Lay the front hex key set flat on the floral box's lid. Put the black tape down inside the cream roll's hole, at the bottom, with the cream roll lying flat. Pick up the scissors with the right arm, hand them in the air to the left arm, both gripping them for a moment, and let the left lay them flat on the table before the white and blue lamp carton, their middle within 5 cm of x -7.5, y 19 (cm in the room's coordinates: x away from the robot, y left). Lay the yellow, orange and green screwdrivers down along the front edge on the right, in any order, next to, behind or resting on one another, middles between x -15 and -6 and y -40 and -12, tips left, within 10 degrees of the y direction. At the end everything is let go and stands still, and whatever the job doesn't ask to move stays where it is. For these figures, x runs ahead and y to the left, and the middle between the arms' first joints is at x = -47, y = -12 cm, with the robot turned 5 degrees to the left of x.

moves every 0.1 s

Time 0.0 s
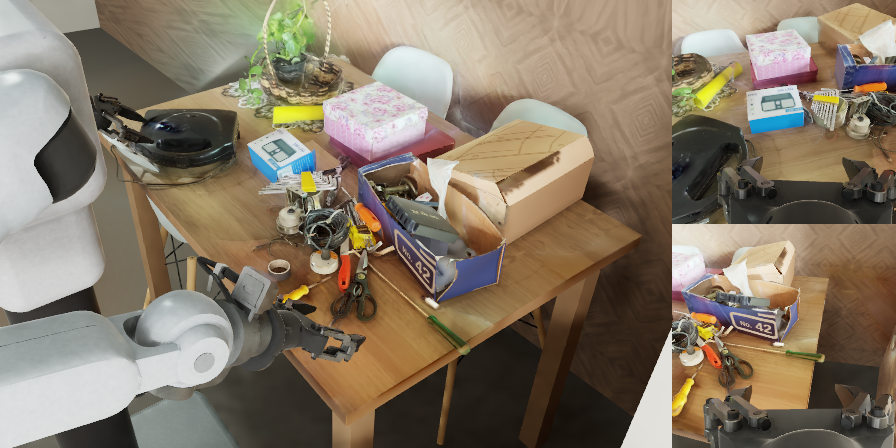C538 R502676423551557564578501437090e390610323 L407677558576558530536501407089e289635475

L511504502500501501488
L522507503499502502488
L543513505498504503491
L557518508498505505500e502497605
L566519508498506505500e506474635
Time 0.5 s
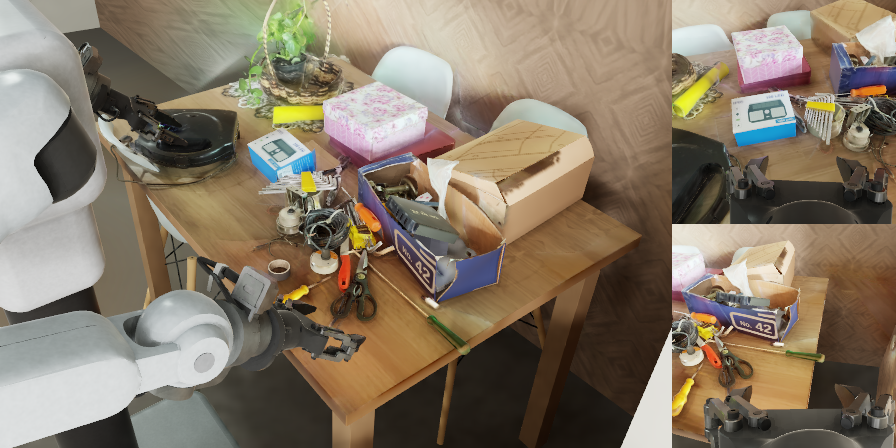C538 R502676423551557564578501437090e390610323 L426681561575562525532500405078e294639501

L563527506498507508500e527473629
L563527508499506507500
L563524510499505506500
L563523510498506506500e568490573
L564522513499506507500e573487563
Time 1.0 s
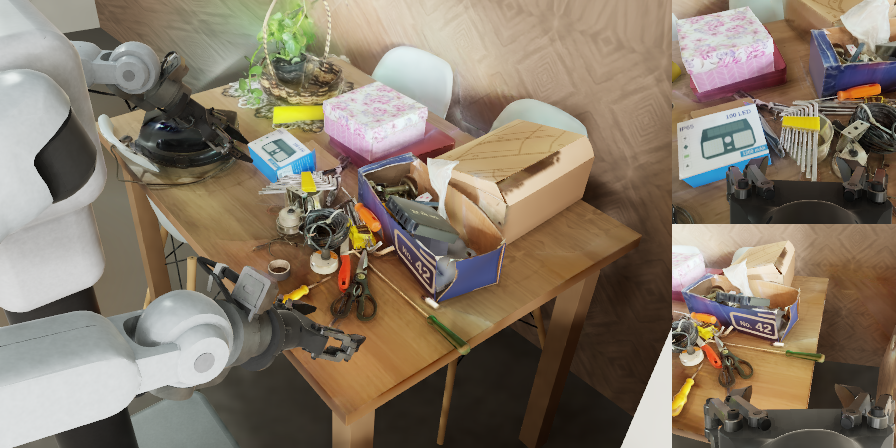C538 R502676423551557564578501437090e390610323 L459693564570570514521499402078e318632549

L558521515500504506500
L554519513500504505500
L537515509499503504500e547491522
L523509508500502503500e531490515
L510506505
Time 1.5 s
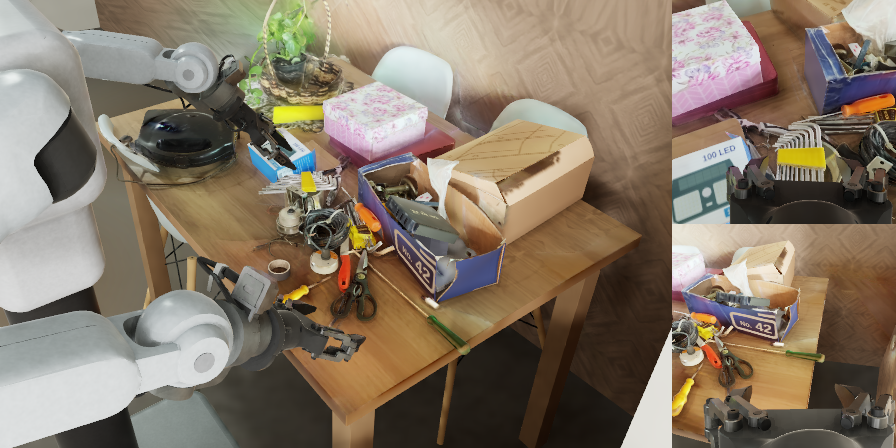C538 R502676423551557564578501437090e390610323 L479699568566575510516499401078e342629563

L504503501
hold
hold
hold
L504510500499499502500
L508519501499499504500
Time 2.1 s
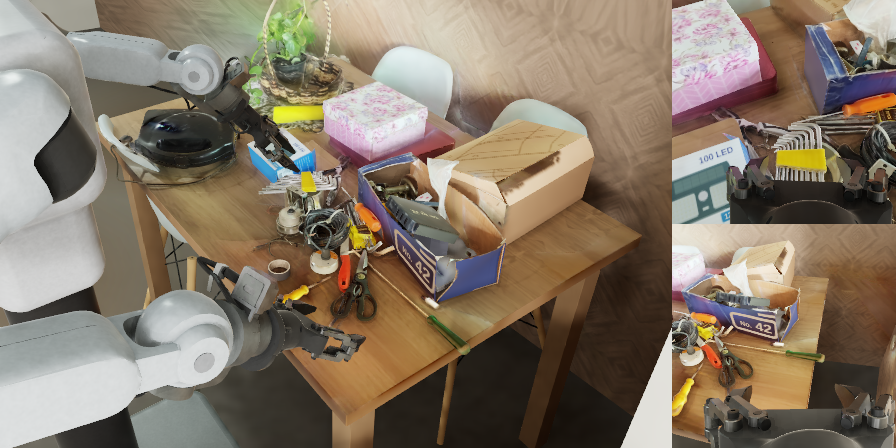C538 R502676423551557564578501437090e390610323 L480702568564576510516499401078e346630563

L510528502498500506500e527496507
L511531504498499507500e531493508
L508525506500499506500
L506518504500500503500
L503513504
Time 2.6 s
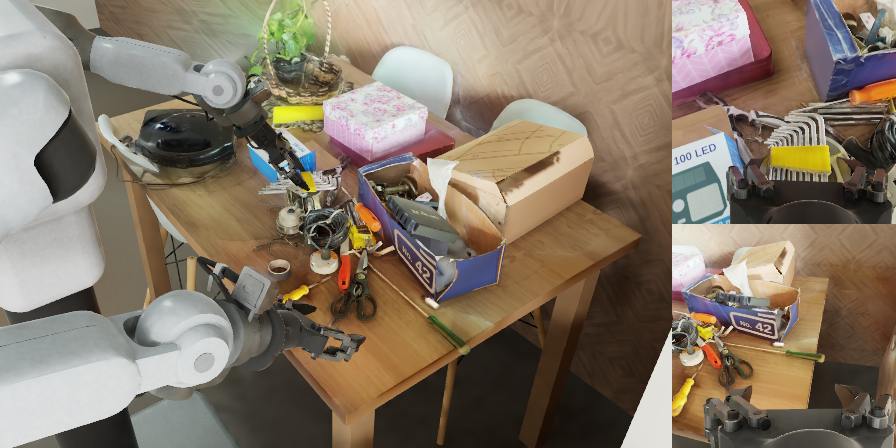C538 R502676423551557564578501437090e390610323 L485714568558581508516498401078e356629565

L503512503e510491505
L502507501e508490506
L499502503
L499500502501499500460
L499500501501500500460
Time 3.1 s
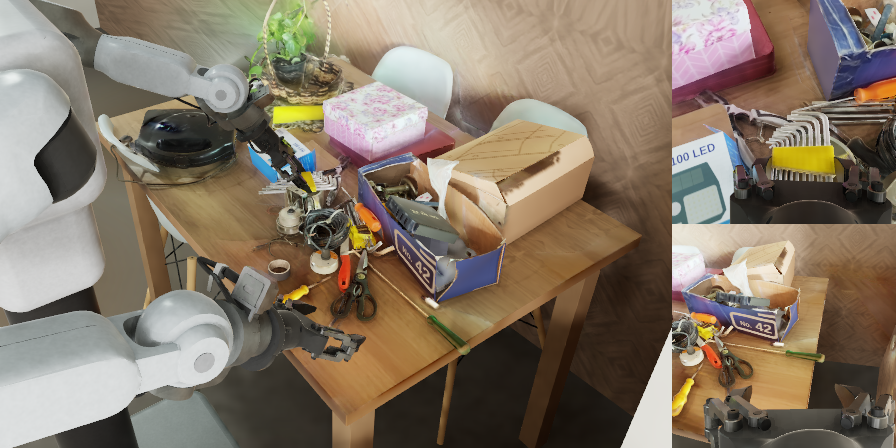C538 R502676423551557564578501437090e390610323 L486716569558581509517498401068e359627566

L499501499500500500460
L499501499500500500460
L499501499500500500460
L499492499
L500484500
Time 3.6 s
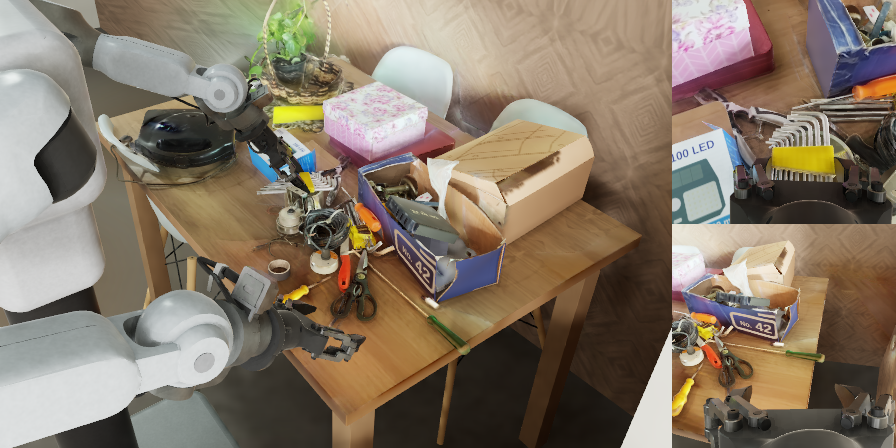C538 R502676423551557564578501437090e390610323 L485716569557582508517498401068e358627566

L502471503
L504461505e498476511
L503455506e497468513
L501453507
L501464505
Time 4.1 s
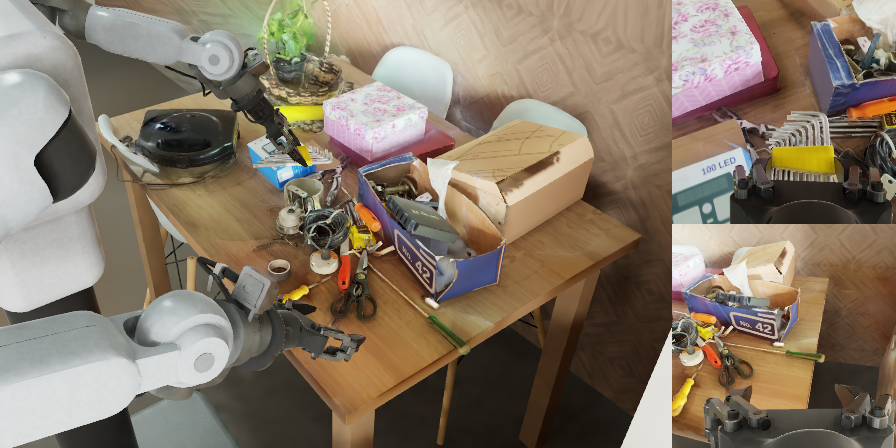C538 R502676423551557564578501437090e390610323 L484698571557582508517498401068e356616571

L502474504e500477507
L501488501e502485504
L502494503
L502497501
L502497501
